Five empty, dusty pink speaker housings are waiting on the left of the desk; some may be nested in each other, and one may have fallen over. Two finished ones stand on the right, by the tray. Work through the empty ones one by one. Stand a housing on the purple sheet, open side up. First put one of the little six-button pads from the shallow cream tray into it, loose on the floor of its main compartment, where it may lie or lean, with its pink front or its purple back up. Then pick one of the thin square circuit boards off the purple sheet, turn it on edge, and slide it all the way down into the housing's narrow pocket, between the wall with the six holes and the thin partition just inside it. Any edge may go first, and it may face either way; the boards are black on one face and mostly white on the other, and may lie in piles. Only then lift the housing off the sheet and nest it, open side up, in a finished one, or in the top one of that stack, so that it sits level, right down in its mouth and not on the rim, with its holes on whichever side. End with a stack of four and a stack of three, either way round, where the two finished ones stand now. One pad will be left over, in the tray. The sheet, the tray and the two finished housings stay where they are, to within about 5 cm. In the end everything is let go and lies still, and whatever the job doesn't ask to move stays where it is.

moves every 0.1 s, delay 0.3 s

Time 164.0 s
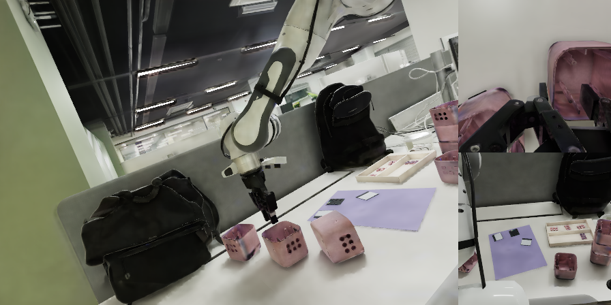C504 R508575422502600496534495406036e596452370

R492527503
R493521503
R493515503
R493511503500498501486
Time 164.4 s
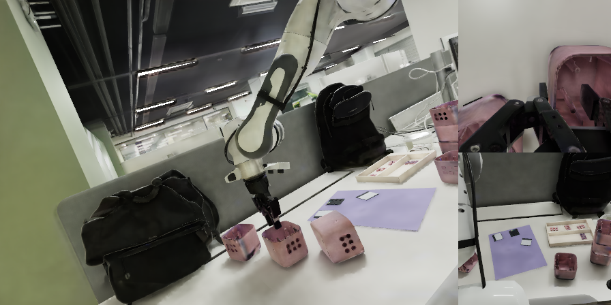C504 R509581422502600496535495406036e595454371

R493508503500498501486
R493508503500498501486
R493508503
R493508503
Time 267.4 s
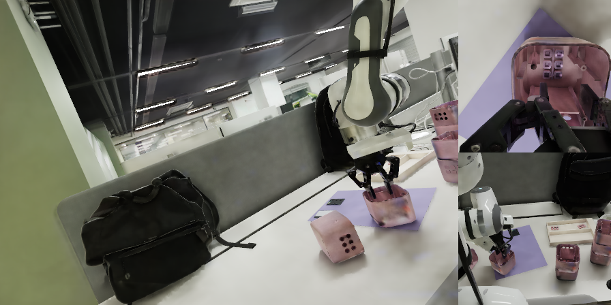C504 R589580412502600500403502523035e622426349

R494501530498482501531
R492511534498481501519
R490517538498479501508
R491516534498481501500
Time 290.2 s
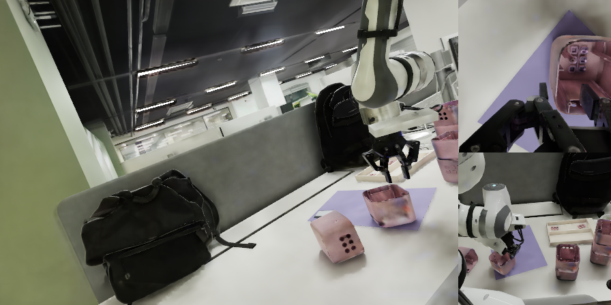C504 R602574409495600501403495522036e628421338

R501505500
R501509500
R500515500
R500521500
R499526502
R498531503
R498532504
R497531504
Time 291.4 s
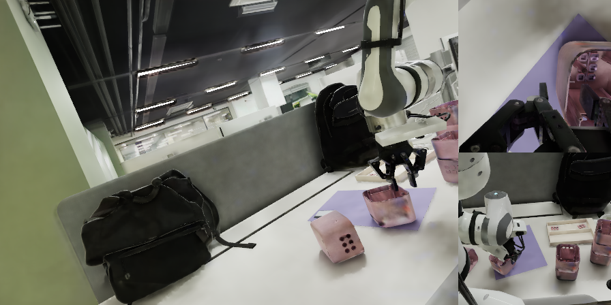C504 R603581407496600501403496522036e627423344

R496510506500500501486
R496510506
R496510507
R496509506
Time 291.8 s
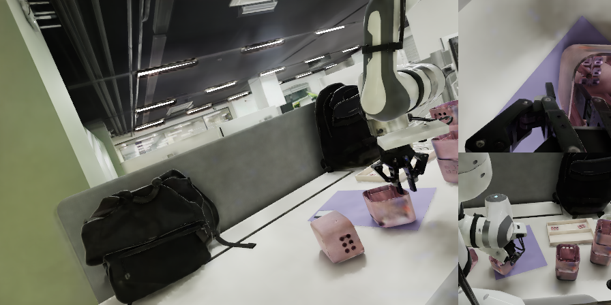C504 R604583406496600501403496522022e626424347

R496508505
R497506504
R498502502
hold
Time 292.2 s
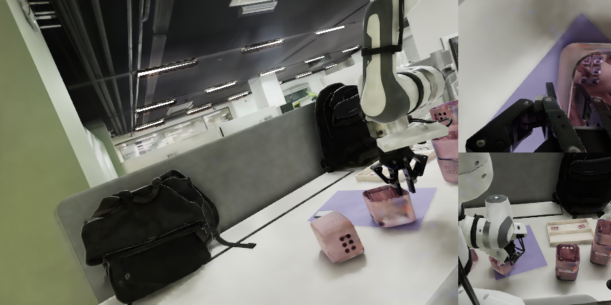C504 R603584407496600501403496522022e626425348

R501497500
R502497499501499500478
R502497499501499500478
R502497499501499500478
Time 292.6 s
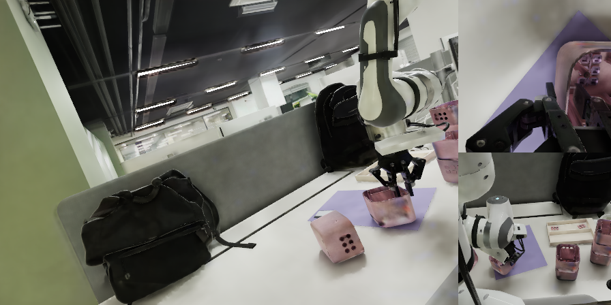C504 R602586408495600500403495523022e625426351

R502497498500499499493
R502497498
R502497498
R502497498
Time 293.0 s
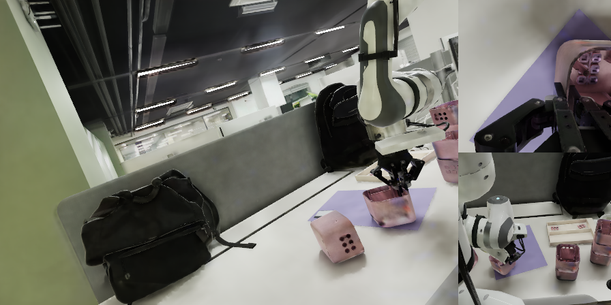C504 R602586408495600501403495522004e626426351

R502497498
R502497498
R502497497
R501497497
R500490497
R499484498
R503469501501501501496
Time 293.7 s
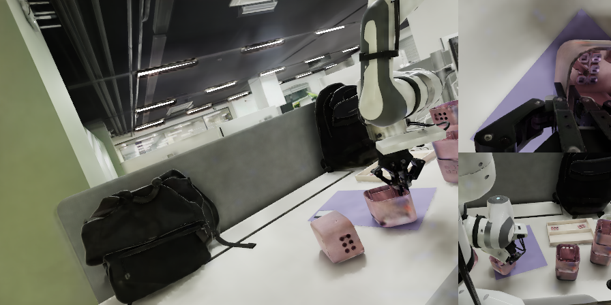C504 R603586408496600500402496521004e626426351

R507456503501500501496
R525450508503497503496
R542448512504493504496
R557451516505491506496
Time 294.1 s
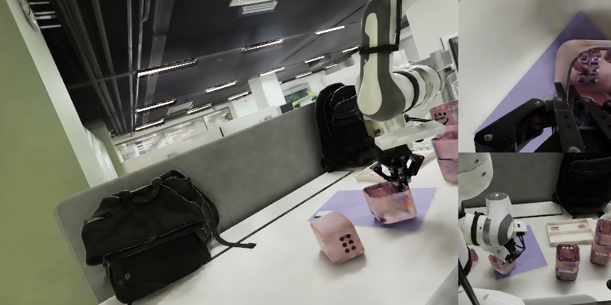C504 R603581408496600500402496521004e627424346

R563455517505490506496
R563459518505490506496
R560460519506489506496
R558461521506489507496
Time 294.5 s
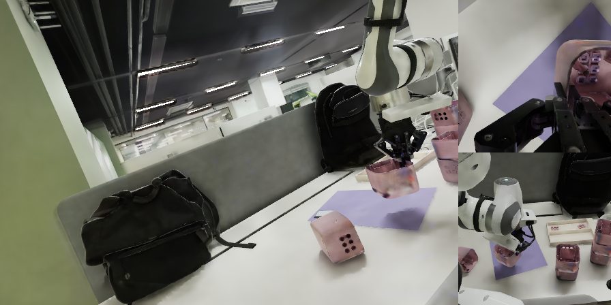C504 R614567412493600502401493513004e632419330

R558460523506489507496
R558458527505489507496
R559457529505489507496
R560457531506489506496
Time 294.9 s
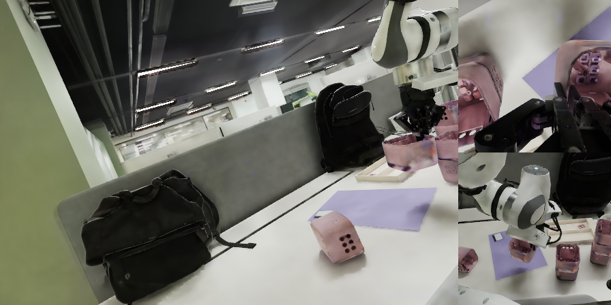C504 R633555415488599506401488501004e638418319

R562458531506489506496
R557464530505490505496
R552470528505491505496
R547475528504492504496
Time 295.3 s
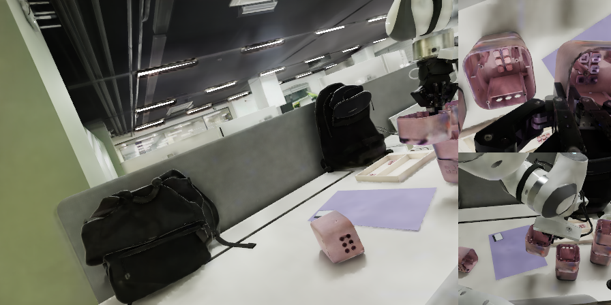C504 R651543420481598509402482489004e642419314

R534486525503494503496
R531503524502495502496
R528516524501496502496
R527524523500497501496
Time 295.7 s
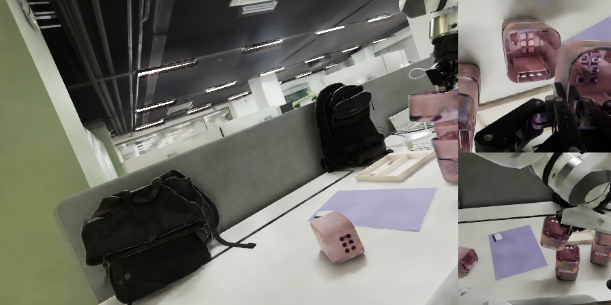C504 R665533423475596512405478478004e644419314

R528525523500497501496
R526522523
R522516522
R519514521
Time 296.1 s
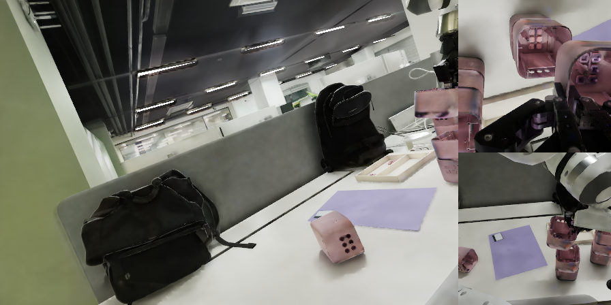C504 R670534425472595512407476473004e645419318

R515513520
R514514518
R514516518
R514517517
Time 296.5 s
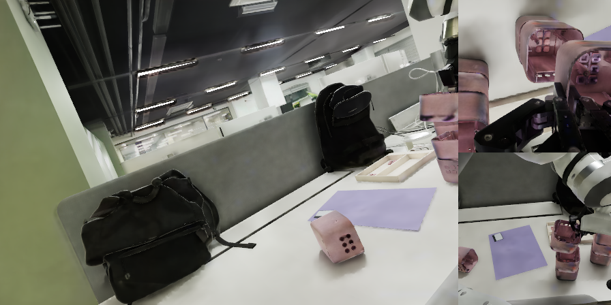C504 R673538426471595511407475472004e646419324

R513516517
R513514516
R512511516
R512509516
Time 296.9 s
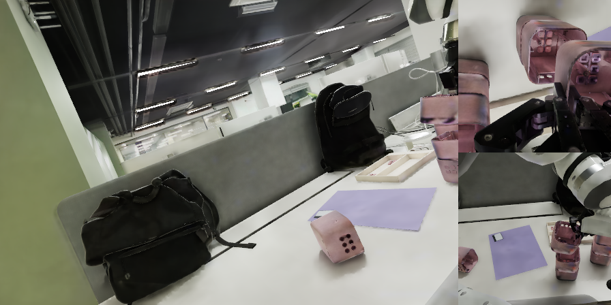C504 R673540427471595511407475472004e645419326

R512508516
R512508516
R511508513
R509508509
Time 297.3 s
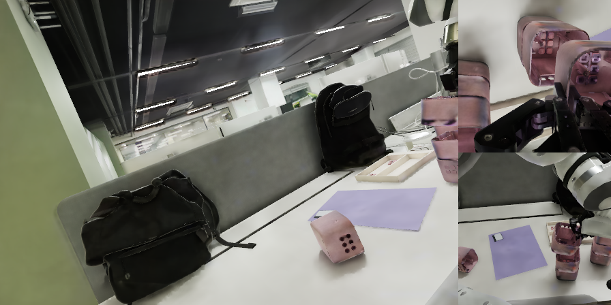C504 R673541427471595511407475472004e645419327

R506507505
R503505501
hold
R498499498
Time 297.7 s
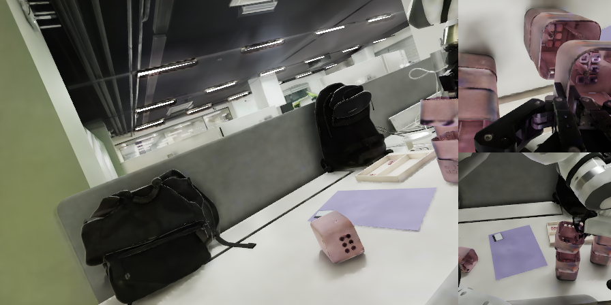C504 R676542431472595513407476472004e645420331

R497497498
R497496498
R497496498
R497496498
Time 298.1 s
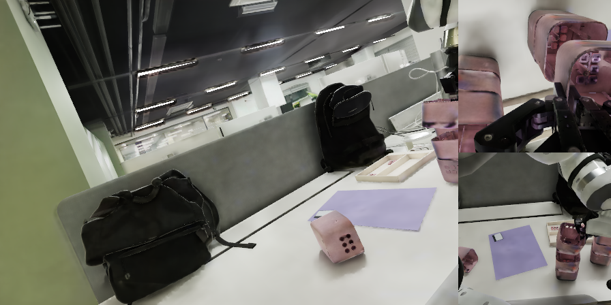C504 R677544431473595512407477472004e645420334

R498496498
R498496498
R498497498
R498498498
R498499497
R498501497
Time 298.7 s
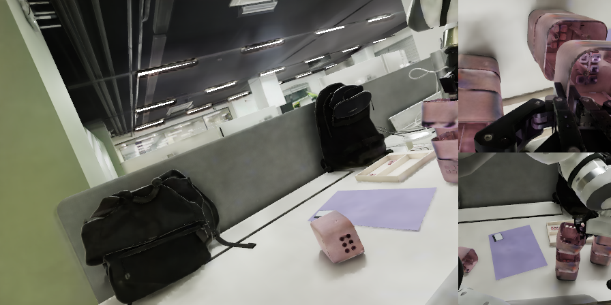C504 R677544431473595512407477472004e645420333

R498502496
R498501497
R499501498
hold
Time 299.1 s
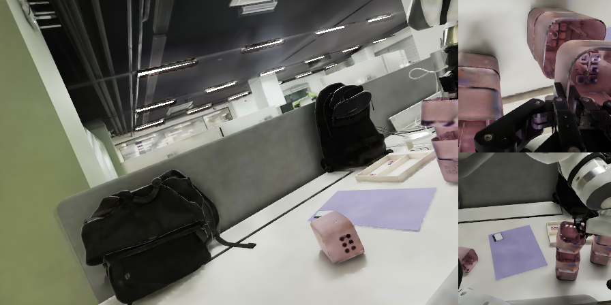C504 R677543431472595513407477472004e645420333

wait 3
R501504500
R501508499
R501512499
R502516499500501500496
R504519501
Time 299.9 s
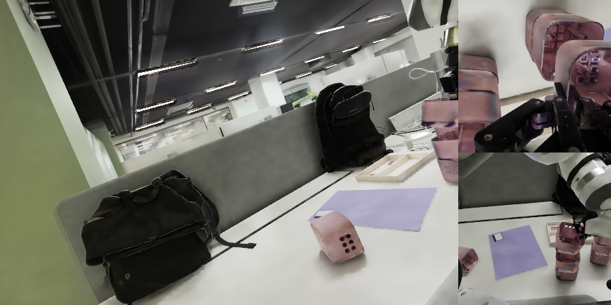C504 R676543431472595512407476472004e645420332

R506522501500502499496
R509522501
R513521499
R515518498
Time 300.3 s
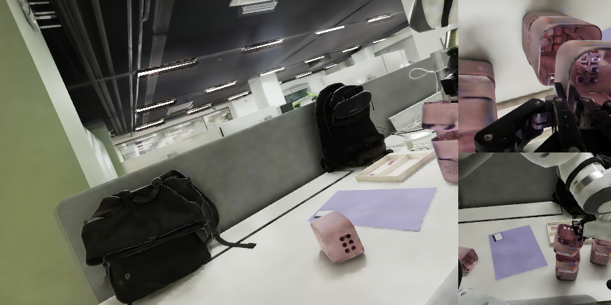C504 R675545429471595513407475474004e645420332

R517516497
R518514497
R520514495
R520514495
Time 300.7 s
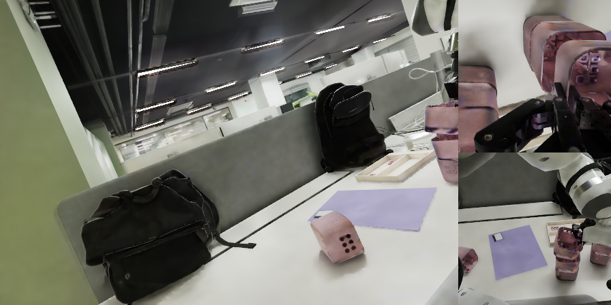C504 R676548428471595513407474475004e645420333

R521514495
R521514495
R521514495
R520514496499499496496
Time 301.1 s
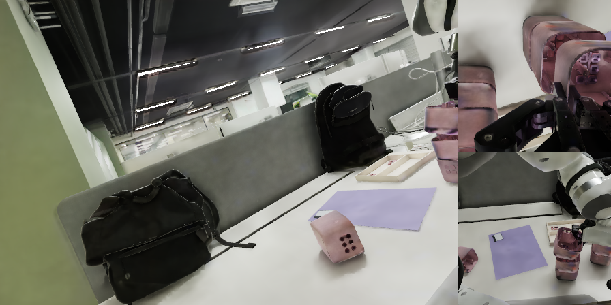C504 R676549428470595513407474475004e645420334

R520514496498499495496
R520514496497499493496
R519513496496499491496
R519513497494499490496
R517511499494500489496
R515509501494501489496
R513508503495500489496
R509508504495500490496
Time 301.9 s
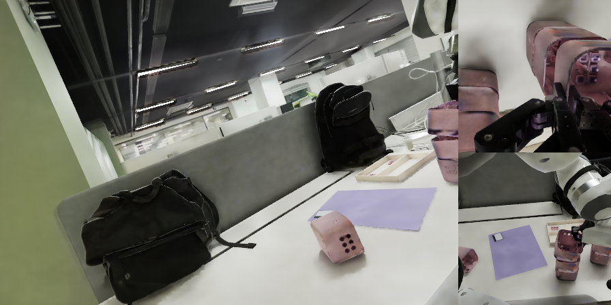C504 R676550427474596510406477474004e645420334

R506508504495500491496
R503507505495499491496
R502507506495499490496
R502507506495499490496
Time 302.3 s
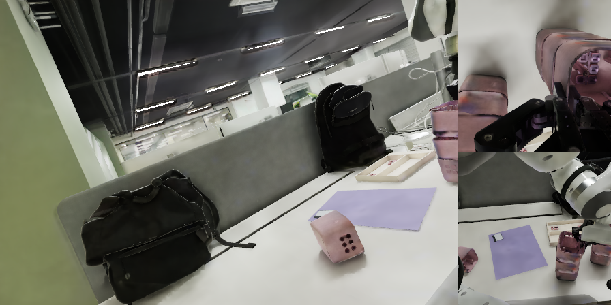C504 R678550426481598507404483476004e645420334

R501507507495499490496
R501507507495499491496
R500507508496499492496
R502507508497499493496
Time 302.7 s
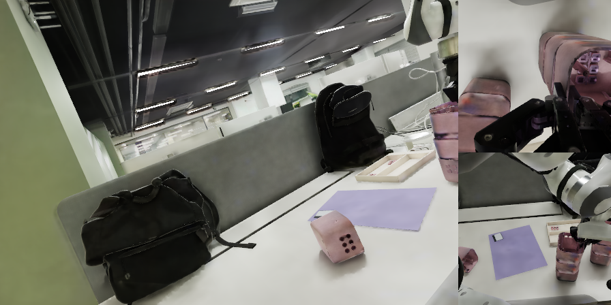C504 R678551426488599503403489477004e644420334

R503507507498499495496
R505507507498499496496
R505507506498499496496
R505507506498499496496
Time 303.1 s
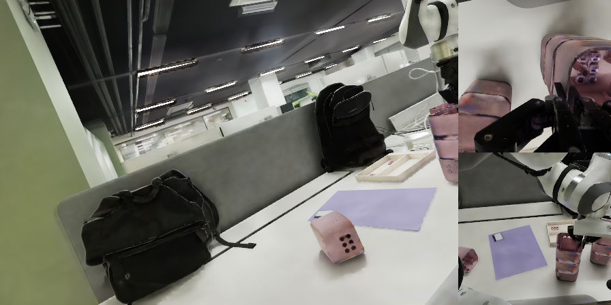C504 R677551427492600500403493477004e644420334

R505507506498499496496
R505507506498499497496
R504506506
R504504505
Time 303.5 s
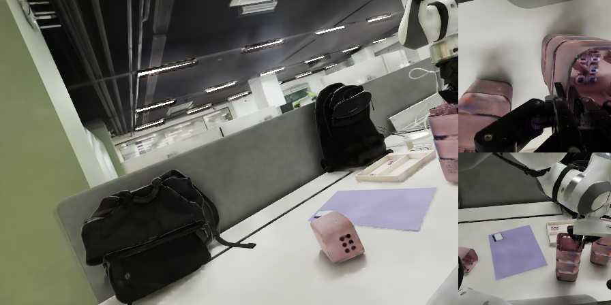C504 R677551427493600500403494477004e644420335

R504501503
R503499501
R502498499
R501498498
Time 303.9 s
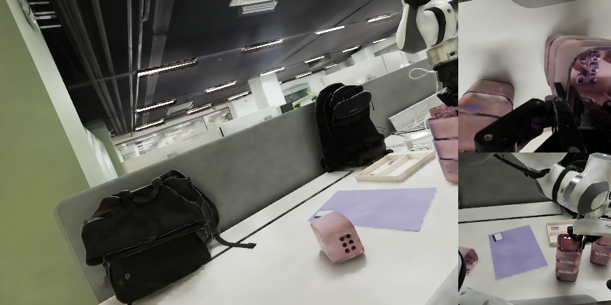C504 R677553428496600498403495476004e643421338

R500498498
R499498498
R499498498
R499498498
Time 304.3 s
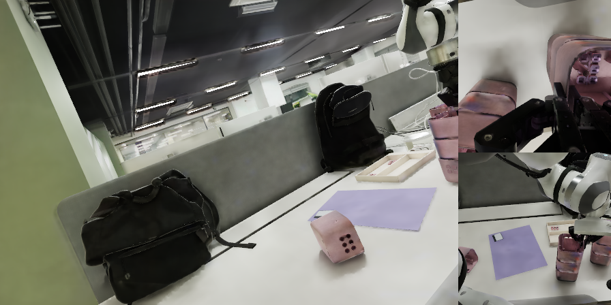C504 R678553429496600498403496476004e643421338

R498498498
R498498498
R498498498
R498498498
R498498498
R499498499
R499498499
R499498499
R499498499501500500526
R499499499501500500526
R499500499500500500526
R499501498500501500516
R499503498
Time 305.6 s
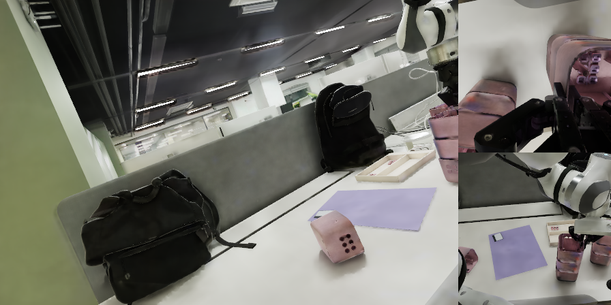C504 R678552429496600498403496476009e643421338

R499503498
R499503499
hold
hold
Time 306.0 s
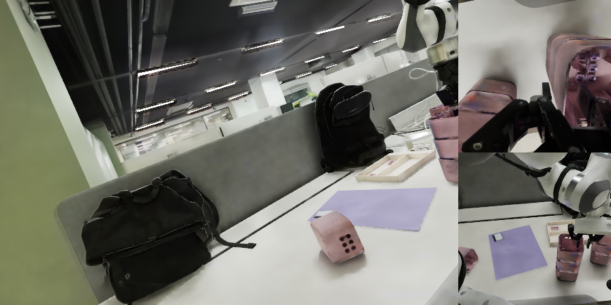C504 R678552428496600498403495476030e643421337

hold
hold
hold
R500493501
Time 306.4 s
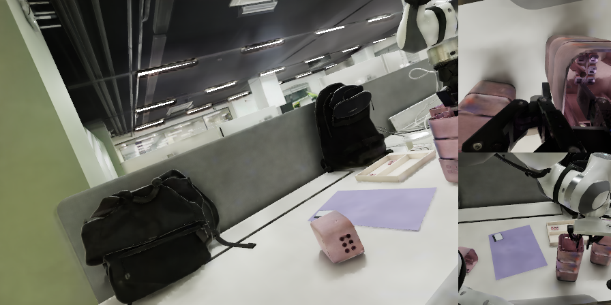C504 R678552428496600498403495477030e643421337

R500485501
R500475501
R499467500
R496453499500499501500
R495442499500498502500
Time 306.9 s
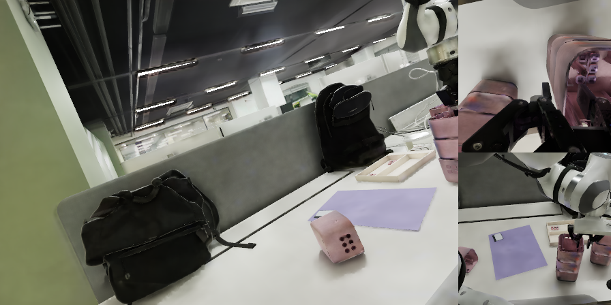C504 R678551428497600499403496477030e644420336

R482447497501494503500
R470455496502490504500
R463467494502488504500
R458487492503485505506
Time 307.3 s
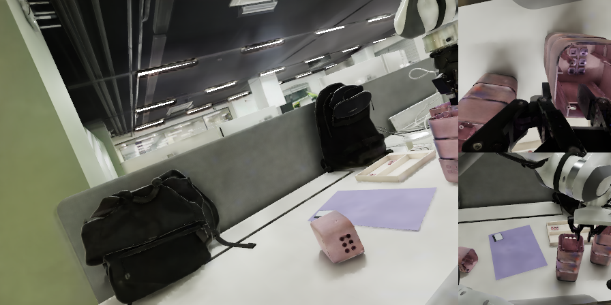C504 R677540428496600500403496476030e644419328

R455503489503483505506
R453514488503482506506
R463513492503487505500
R462514494504487506500
